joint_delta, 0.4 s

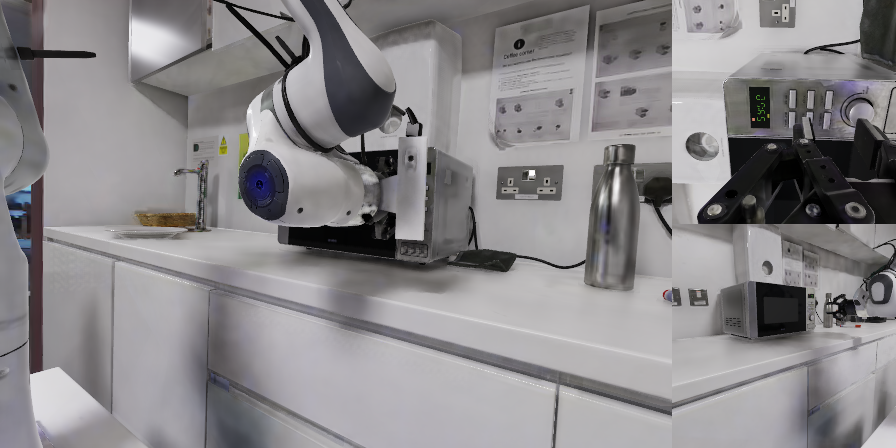R joints -28 -9 -2 -155 144 119 109, 537 -183 140, 100 1 0, 0 0 -100, 39. Camera -36 -454 120, 80 59 -4, 59 -80 4

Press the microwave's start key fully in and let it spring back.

R500504500504499504503549
